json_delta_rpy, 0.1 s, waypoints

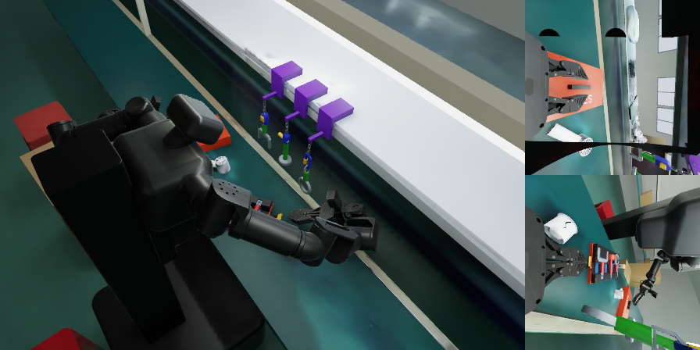R 332 -153 69, -60 68 -41, 75 66 0, 0. L 244 483 104, 87 -15 -46, -17 -98 0, 40. Camera -234 -789 1292, 37 54 -76, 82 -57 -1

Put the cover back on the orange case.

{"right": {"position": {"x": 0.2, "y": 0.6, "z": 0.1}, "rotation": {"roll": -0.2, "pitch": 0.1, "yaw": -0.3}}, "left": {"position": {"x": 17.7, "y": -2.9, "z": -23.7}, "rotation": {"roll": 0.2, "pitch": -0.3, "yaw": -0.4}}}
